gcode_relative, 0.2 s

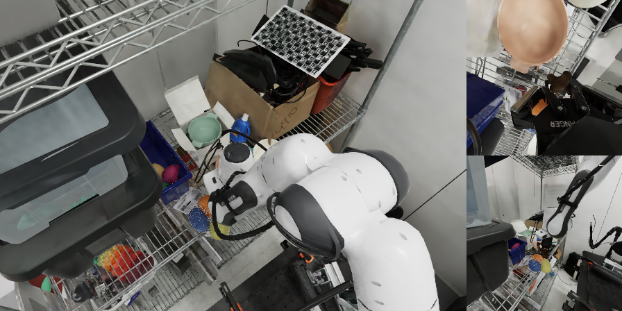R 591 -36 29, 10 0 -100, -86 -51 -8, 44. Camera 181 236 1098, 44 -30 -85, -56 -83 1

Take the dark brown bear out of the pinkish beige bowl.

G91 G1 X-0.5 Y0.0 Z0.2 A0.0 B0.0 C0.0 S24.5
